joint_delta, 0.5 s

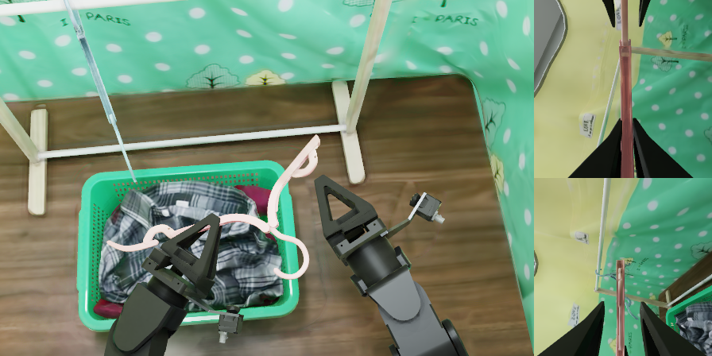R joints 4 5 21 -126 -77 -28 7, 393 -58 379, 92 39 3, 12 -22 -97, 35. L joints -7 -16 -15 110 -66 3 23, 377 90 344, 72 -65 25, 13 -23 -96, 10. Camera 89 59 1156, 39 -5 -92, -14 -99 0

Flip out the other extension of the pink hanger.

R502502500499501500500501 L499493500501500500501490
